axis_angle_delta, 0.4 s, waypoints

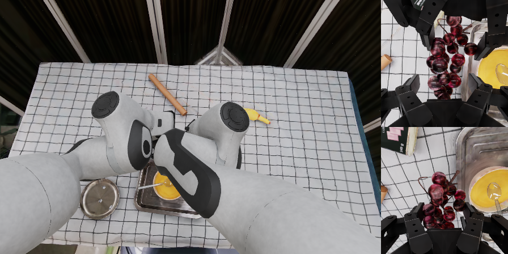R 461 -6 130, 7 34 -94, -98 19 0, 60. L 476 46 118, 5 -33 -94, -100 -4 -4, 75. Camera 250 -26 858, 36 0 -93, 4 -100 2

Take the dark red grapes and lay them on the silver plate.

right position: 0.0 0.0 0.0; rotation: 0.34 0.86 -0.38 0.1; gripper: 2.0
left position: -0.1 -0.1 0.0; rotation: -0.73 -0.64 0.26 0.3; gripper: 1.6
